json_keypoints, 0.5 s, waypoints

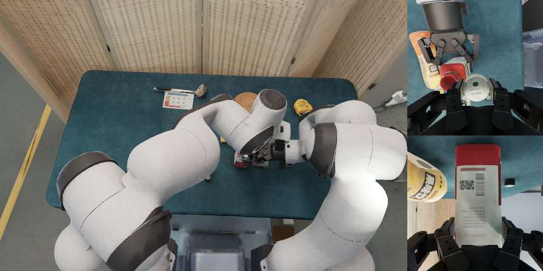R 406 -93 103, 4 96 -28, -100 4 1, 63. L 351 -96 237, 0 0 -100, -99 11 0, 37. Camera -45 59 1135, 45 2 -89, 6 -100 1
{"right": {"points": [401.3, -208.4, 136.5, 447.4, -94.9, 102.9, 364.2, -91.5, 103.5]}, "left": {"points": [351.6, -95.5, 356.9, 323.0, -92.3, 236.9, 379.9, -98.8, 236.9]}}

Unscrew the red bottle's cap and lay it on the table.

{"right": {"points": [402.3, -235.6, 142.2, 458.2, -122.2, 108.5, 353.7, -118.7, 109.2]}, "left": {"points": [304.0, -92.6, 297.0, 294.8, -88.4, 177.0, 313.2, -96.4, 177.0]}}
